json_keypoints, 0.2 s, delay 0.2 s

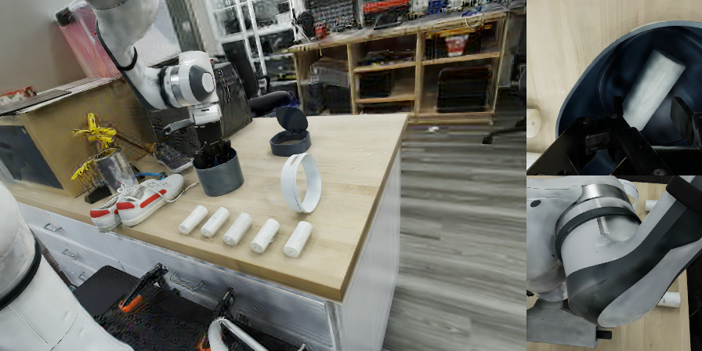R 546 159 40, -18 -1 -98, 98 -3 -18, 48. Camera -21 -418 433, 71 52 -48, 48 -85 -22
{"arm": {"points": [568.3, 159.7, 158.4, 512.6, 159.8, 46.8, 579.8, 157.5, 34.2]}}

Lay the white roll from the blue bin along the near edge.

{"arm": {"points": [564.6, 163.6, 140.5, 511.8, 158.0, 27.6, 578.6, 165.4, 16.6]}}
